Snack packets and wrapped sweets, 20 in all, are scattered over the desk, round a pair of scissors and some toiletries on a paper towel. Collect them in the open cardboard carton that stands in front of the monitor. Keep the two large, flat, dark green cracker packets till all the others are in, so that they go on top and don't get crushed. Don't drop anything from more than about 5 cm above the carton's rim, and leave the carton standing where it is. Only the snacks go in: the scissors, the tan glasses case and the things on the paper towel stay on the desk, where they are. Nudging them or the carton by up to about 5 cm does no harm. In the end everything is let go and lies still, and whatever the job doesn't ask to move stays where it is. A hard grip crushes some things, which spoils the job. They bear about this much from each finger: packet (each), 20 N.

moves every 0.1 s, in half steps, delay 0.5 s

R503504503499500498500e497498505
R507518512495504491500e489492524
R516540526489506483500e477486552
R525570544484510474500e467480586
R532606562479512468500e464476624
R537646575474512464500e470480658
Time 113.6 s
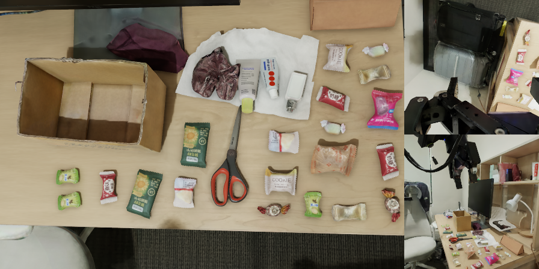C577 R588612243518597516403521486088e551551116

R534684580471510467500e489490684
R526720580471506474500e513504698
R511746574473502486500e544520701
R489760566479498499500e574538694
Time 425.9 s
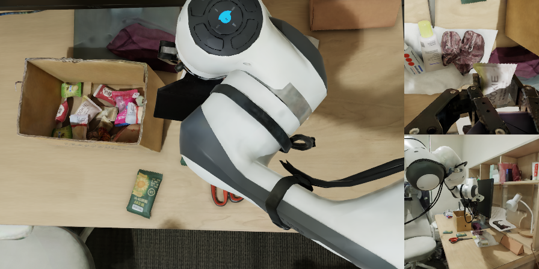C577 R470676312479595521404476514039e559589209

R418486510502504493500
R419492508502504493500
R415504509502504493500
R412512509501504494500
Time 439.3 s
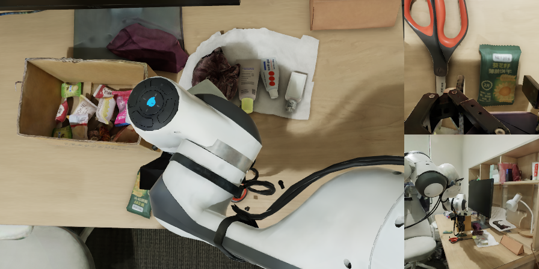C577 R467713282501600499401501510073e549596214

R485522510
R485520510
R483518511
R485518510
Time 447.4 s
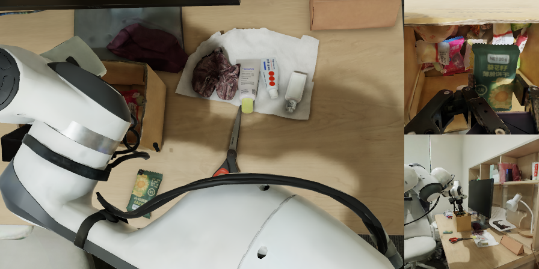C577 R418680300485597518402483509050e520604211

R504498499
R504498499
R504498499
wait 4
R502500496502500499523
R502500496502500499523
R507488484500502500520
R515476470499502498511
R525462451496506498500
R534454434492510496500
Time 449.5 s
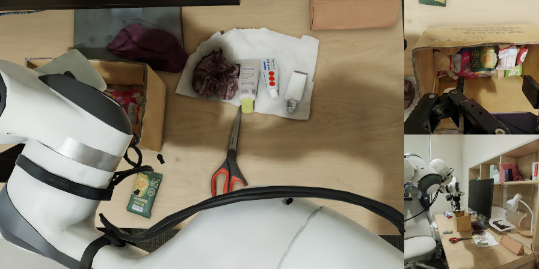C577 R424673288489598515402487511073e528593209

R523530446493514498500
R515552452492516499500
R509566457493516501500
R504572466491516502500
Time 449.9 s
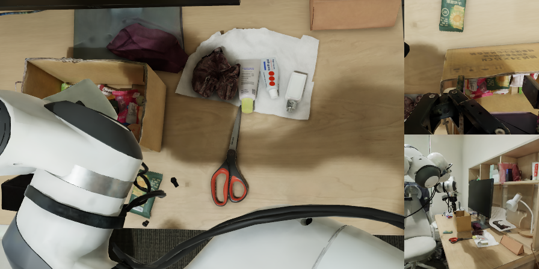C577 R430675276493599510402492516073e534586207

R499578473493516503500
R492576478493516503500
R485572481494516505500
R477558488497512505500
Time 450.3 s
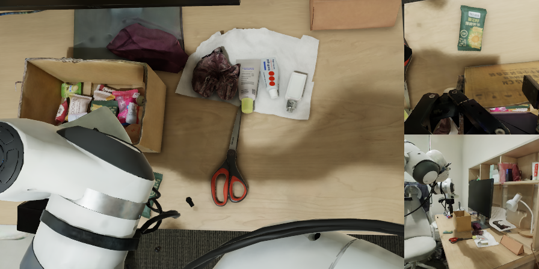C577 R436682267499600506402498520073e537584206

R471548493499510506500
R470540498501508507500
R470534501503508507500
R471530503503508507500
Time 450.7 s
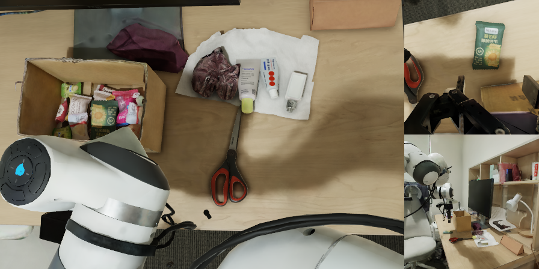C577 R440694262503600501403503525073e537586207

R470528504503508507500
R468520508503506507500
R468518508503506507500
R467518506505506509500
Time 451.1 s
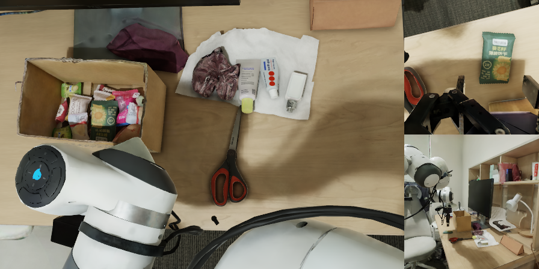C577 R441700259504600498404504526073e537588208

R467520506505506509500
R468522505505506509500
R468516508502506509500
R466512509502506509500
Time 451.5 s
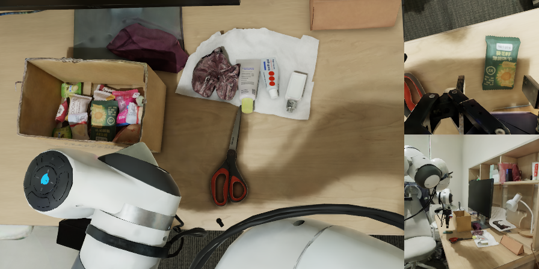C577 R442703258505600498404505527073e537588209

R466508512503506507500
R466506512505506509500
R464504513505506509500
R466504512505506509500
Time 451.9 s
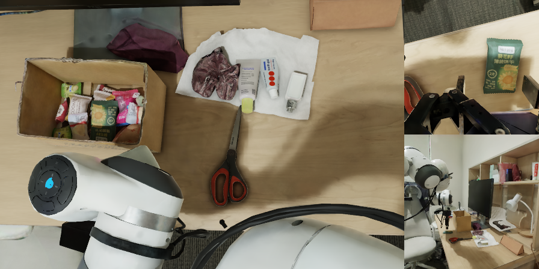C577 R442705257504600498404505527073e537589209

R472504510502504506500
R479504509
R486502508
R492500509
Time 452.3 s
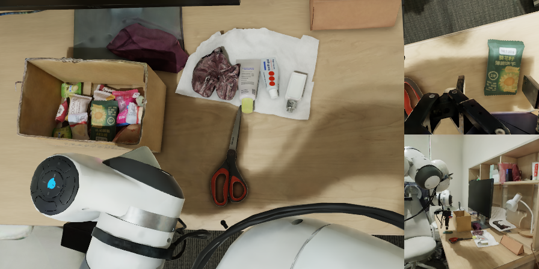C577 R442706257503600499404503528073e536589209

R497500505
hold
hold
hold
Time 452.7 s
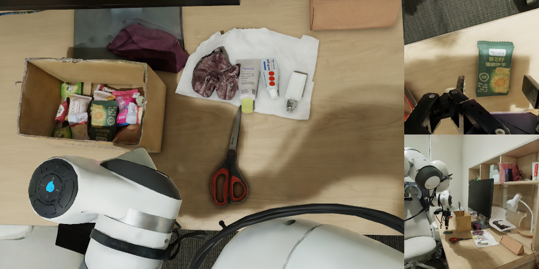C577 R438706258501600500404501529073e535590209

hold
hold
hold
hold
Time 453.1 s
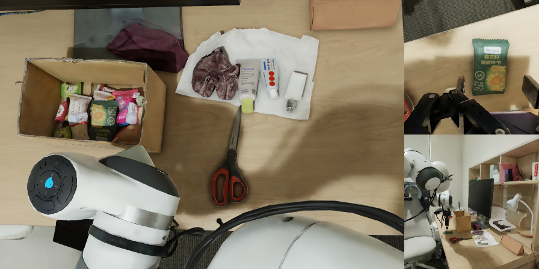C577 R438706259500600500405500530073e535591210

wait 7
R498518501
R495534504501500502500
R495538504
R491544505
R488540507
R486536508
R486532508502502506500
R486528508502504506500
R488524507501504504500
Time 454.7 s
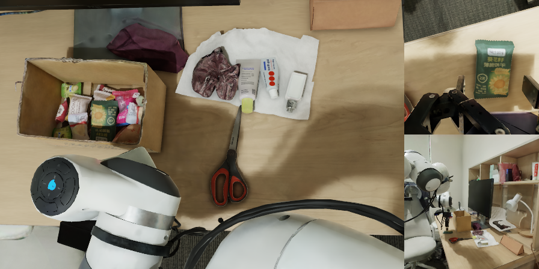C577 R439710258502600500404502528073e534592210

R488522507501504504500
R491518505
R493516503500504503500
R493512503
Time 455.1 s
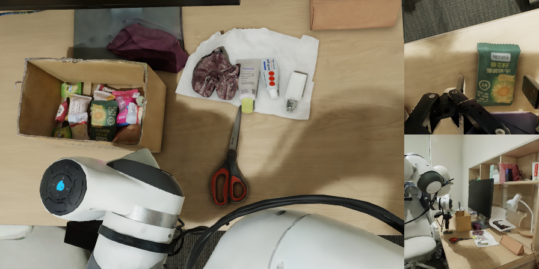C577 R439715258502600500404502527073e533595211

R491508505501504504500
R489506506501504504500
R489506506503504503500
R491506505
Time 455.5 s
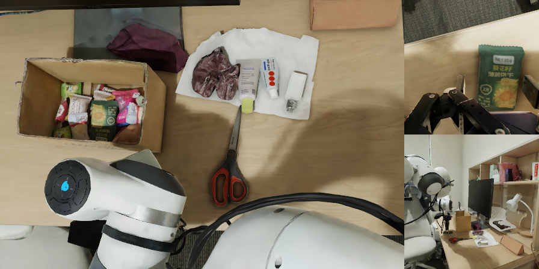C577 R439717258502600499404502527073e533596212

R493504503
R494502502
hold
hold
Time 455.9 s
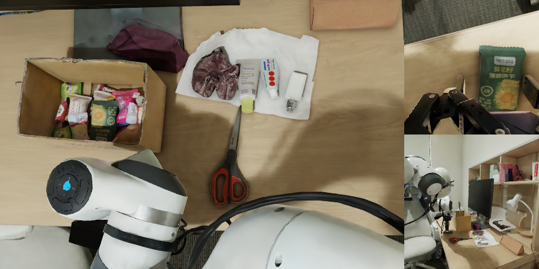C577 R439717258501600499404501528073e533596212

hold
hold
hold
R502500499500500500476
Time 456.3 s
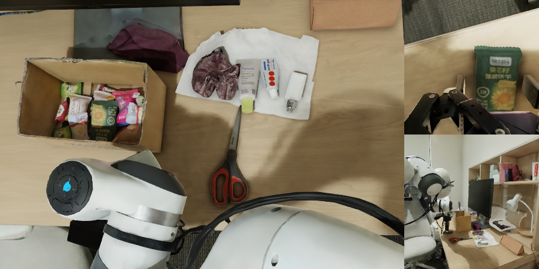C577 R438718258501600500404501529073e532597212

R502502499500500500476
R502502499500500500479
R502502499498500501490
R503502497
R503504497
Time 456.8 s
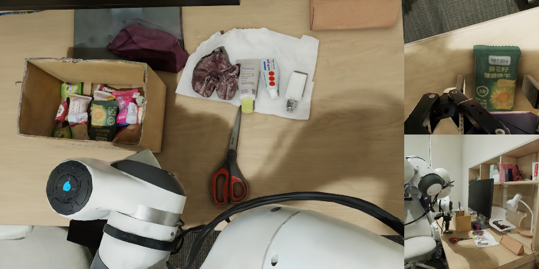C577 R438718259501600500404500529070e532597212

R503490497
R503478497
R503448497
R503418500
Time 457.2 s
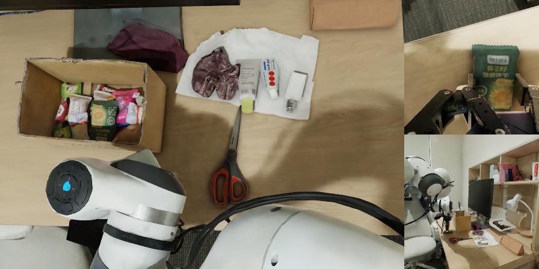C577 R438718259500600500404500529050e533596212

R504378502501500502500
R508350501506500501500
R516334497507498499500
R522332490507496499500
R528342487507494499500
R530354489507494497500
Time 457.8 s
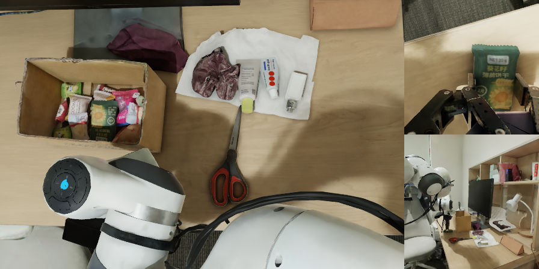C577 R436712260497600501405497530050e534594211

R526386500506494495500
R517410512505494496500
R502442534503492497500
R488460556503492497500
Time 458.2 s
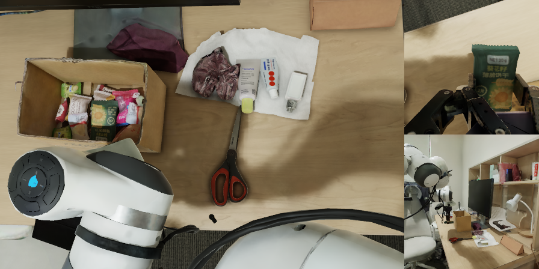C577 R433689263492600506406491532050e537585206

R484472559502494499500
R473480568500494500500
R465486574501494502500
R460488581501494502500
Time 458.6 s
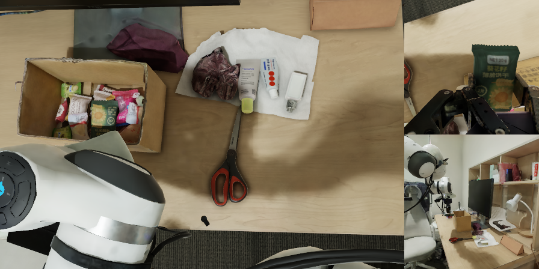C577 R433675266491599511406488531050e539579202

R458490588503494500500
R458492591503494500500
R459494589503494500500
R461502583503494500500
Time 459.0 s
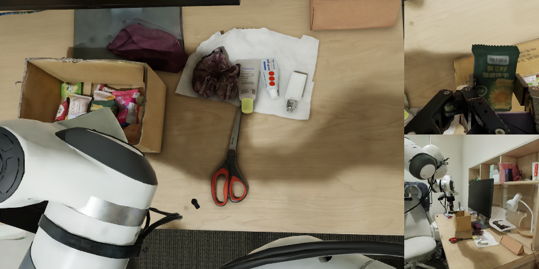C577 R430672275489598514406485531050e536581204

R469510574501494502500
R478512556
R487520541
R494524528
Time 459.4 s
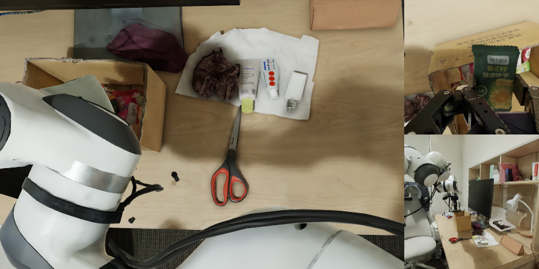C577 R424671288487598517406482530050e529589207

R499524521499494496500
R501522517499494496500
R503516513
R502512512
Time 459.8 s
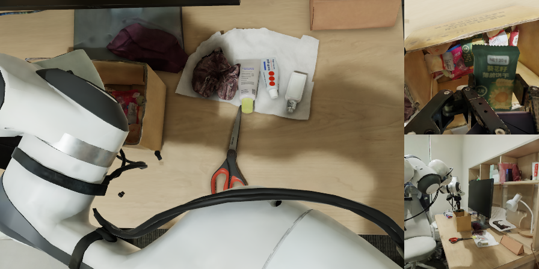C577 R419673296484597519407479529050e523596209

R503512510
R503512510
R503512510
R503506510
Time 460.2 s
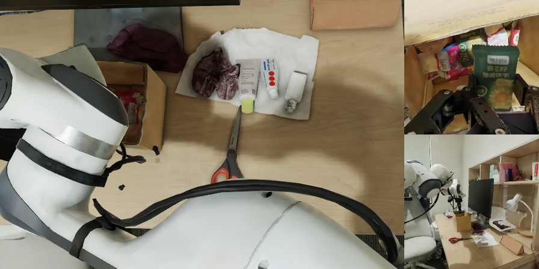C577 R418677298485597519407480529050e521600210

R503502510
R505498509
R503496507
R503494507
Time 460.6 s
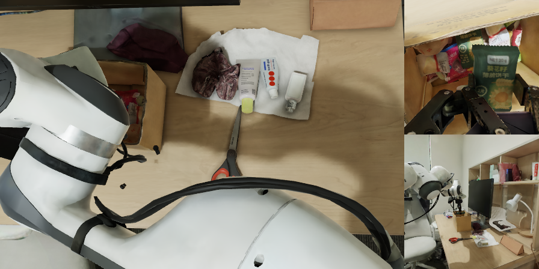C577 R418680299485597518406480529050e520602211

R503494507
R504496505
R504500502
R504502499
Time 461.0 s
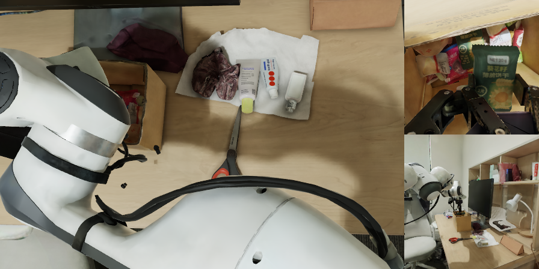C577 R418680299485597518406480529050e520603211

R503502497
R502500496
hold
hold
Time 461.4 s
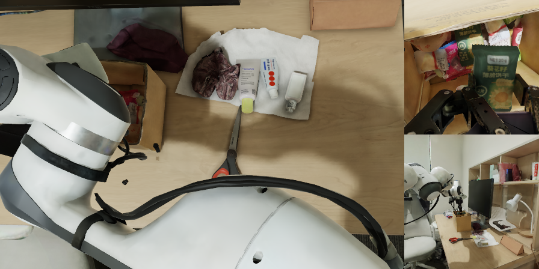C577 R418680300485597519406480527050e519603211

hold
hold
R502498499501502502516
R502496499501502502516
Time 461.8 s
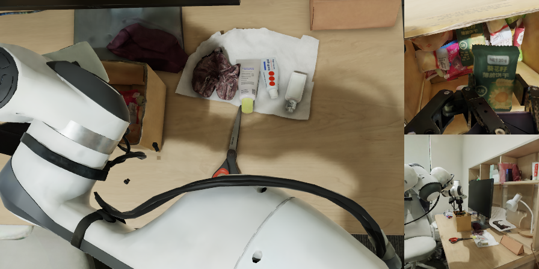C577 R418680300486597518406481527050e519604211

R502482499501502502513
R500466497
R507442492
R510424484
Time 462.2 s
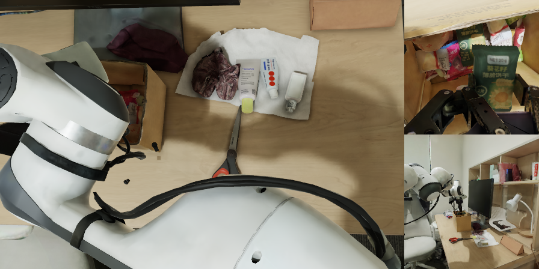C577 R418680300486597518406481527052e519604211

R525412467499502498523
R539410453499500498523
R546424445497500497520
R550440444497500497510
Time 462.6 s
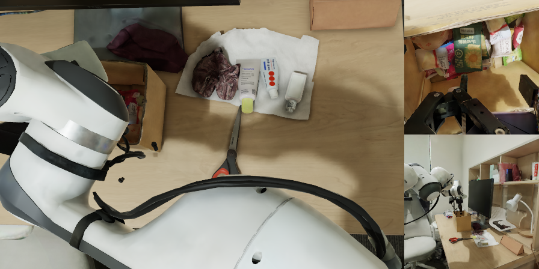C577 R418678301485597519406480527066e519602210

R547458450
R540472455
R531486462
R523494468
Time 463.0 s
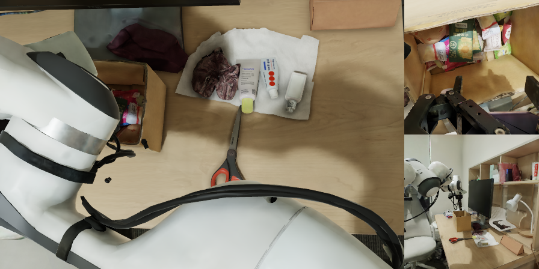C577 R419665298483597519406479526087e522596209

R517498476
R514500479
R512498483
R510496484
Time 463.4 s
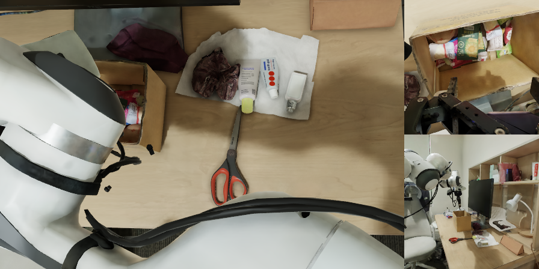C577 R423659294484597518405480525088e527590207

R510494487
R506496488
R502500493
R497502497
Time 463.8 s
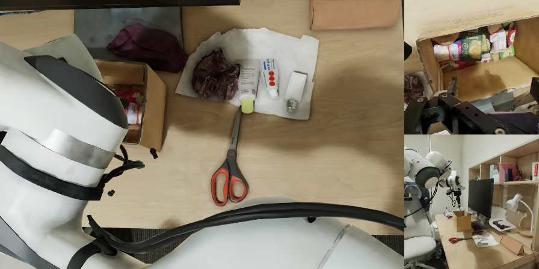C577 R424659293485597518405480526088e529588207

R494502502
R494502505
R494500505
R497500505
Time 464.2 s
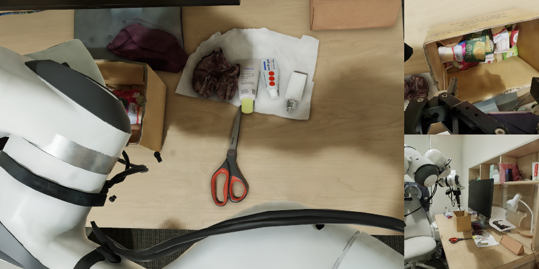C577 R426658291486597518406481527088e530586206

R497502505
R498502504
R498502504
R498502504
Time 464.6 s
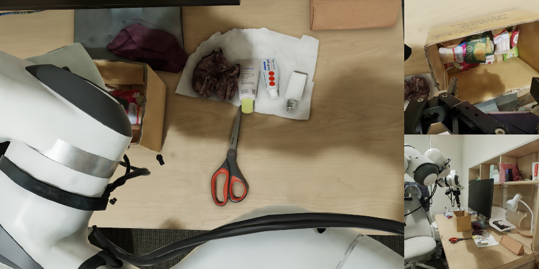C577 R426658291485597518406481527088e531586206

R498502504
R498502504
R497502503
R497502503
R497500503
R497500503
R497500503
R496500501
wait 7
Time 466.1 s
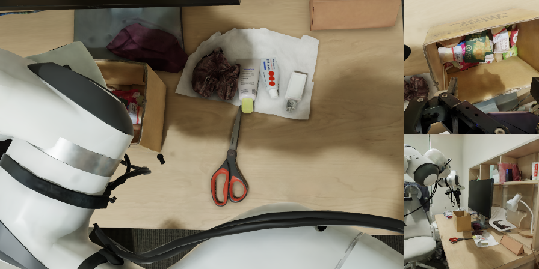C577 R426658291485597518406480527088e531586206

hold
hold
hold
hold
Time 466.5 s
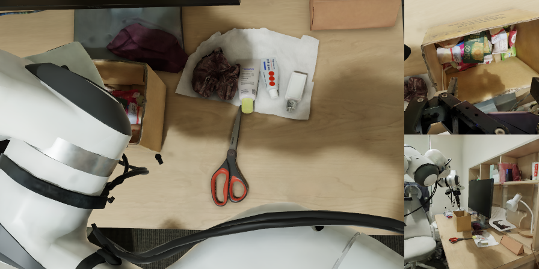C577 R425658291485597518406480527088e530586206

done
